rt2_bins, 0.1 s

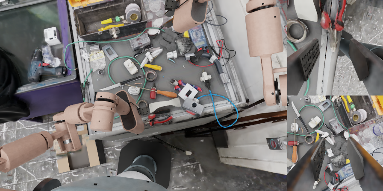R 626 -64 308, 17 44 -88, 99 -6 16, 32. L 287 5 79, -5 -26 -96, -88 -44 16, 44. Camera 187 -58 949, 23 7 -97, 12 -99 -5

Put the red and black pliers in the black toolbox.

0 128 128 128 128 128 128 156 128 128 128 128 128 128 117
